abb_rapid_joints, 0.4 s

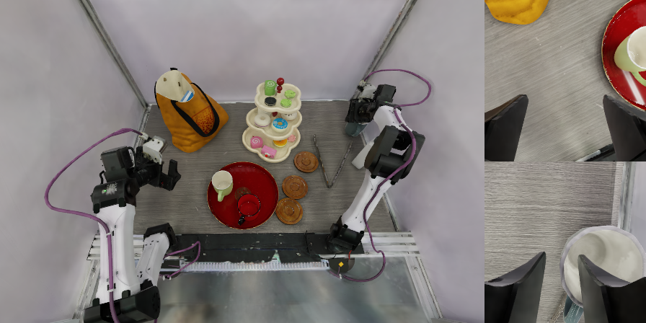R joints -22 126 103 -25 -17 -18, 535 -478 102, 70 4 -71, 4 -100 -1, 36. L joints 14 43 51 -52 30 27, 216 288 220, 72 -32 -61, -42 -91 -1, 86. Camera -116 16 854, 50 2 -87, -1 -100 -2
T_ROB_R: MoveAbsJ [-22.5,126.4,103.5,-25.4,-16.9,-18.0], vmax, fine, tool0;
T_ROB_R: g_MoveTo 35.5;
T_ROB_L: MoveAbsJ [14.2,43.2,51.3,-52.1,29.6,26.7], vmax, fine, tool0;
T_ROB_L: g_MoveTo 85.5;

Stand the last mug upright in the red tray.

T_ROB_R: MoveAbsJ [-22.4,125.5,103.5,-25.9,-16.8,-18.1], vmax, fine, tool0;
T_ROB_R: g_MoveTo 0.0;
T_ROB_L: g_MoveTo 86.4;
